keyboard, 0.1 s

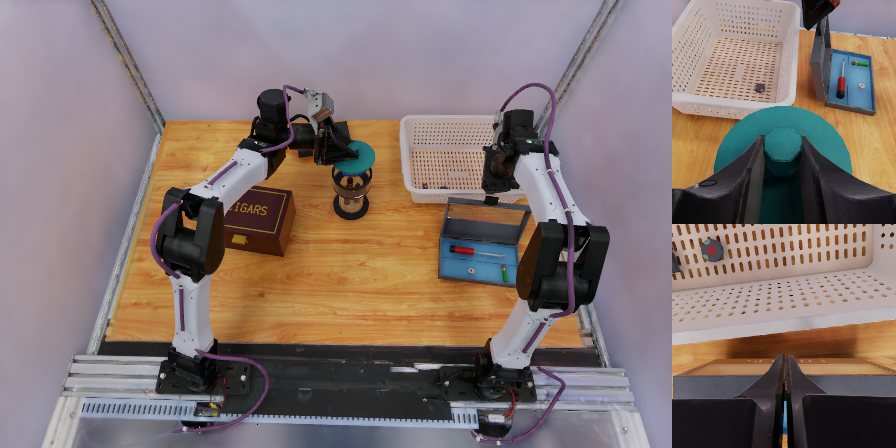R 355 833 587, 7 87 49, 99 0 -14, 0. L 28 732 623, 99 9 4, 5 -8 -100, 24. Camera 976, -1 86 50, 100 2 0

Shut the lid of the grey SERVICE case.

R> f2 L> f1 i1 x24
